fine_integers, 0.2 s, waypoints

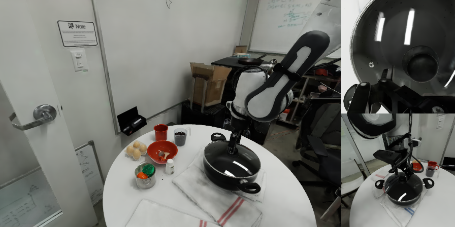R 568 -116 161, 0 0 -100, -2 100 0, 88. Camera 446 515 627, 53 -71 -46, -80 -61 1
56844,-11556,16102,-329,31378,64,8840

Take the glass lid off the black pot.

57022,-11545,15197,-303,31380,37,8840
